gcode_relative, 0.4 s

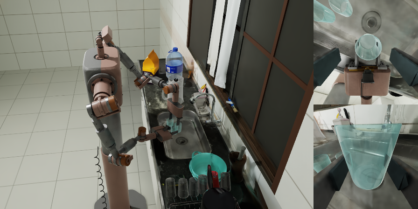R 464 10 125, 88 44 -17, 44 -90 -1, 52. L 465 16 206, 0 1 -100, 46 -89 -1, 78. Camera 111 -1550 1445, 12 82 -56, 99 -14 0

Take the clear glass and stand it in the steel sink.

T1 G91 G1 X0.0 Y0.0 Z0.0 A0.0 B0.0 C0.0 S46.1
T2 G91 G1 X-0.3 Y-6.5 Z-8.8 A-0.8 B1.0 C0.2 S77.8
